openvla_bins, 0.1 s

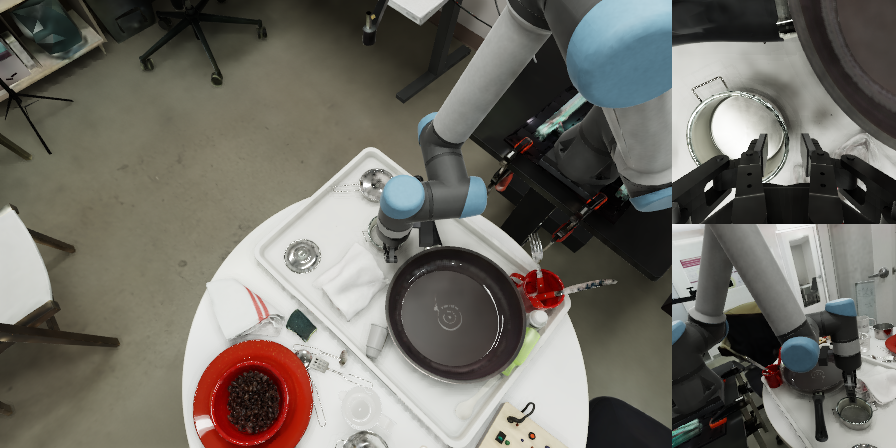R 127 52 1043, 2 36 93, -4 93 -36, 30. Camera 1017, -1 -44 -90

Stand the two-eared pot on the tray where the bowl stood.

128 128 129 128 128 128 91
